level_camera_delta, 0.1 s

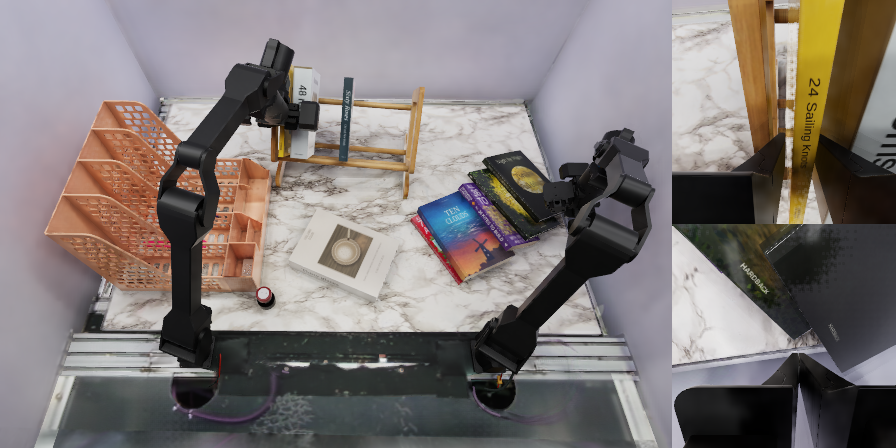R 566 788 485, 16 98 8, 11 -9 99, 0. L -121 675 670, 8 87 49, 99 -2 -13, 18. Camera 853, 1 87 50, 100 -1 0

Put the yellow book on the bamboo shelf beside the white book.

R500500500 L500502499499500500507
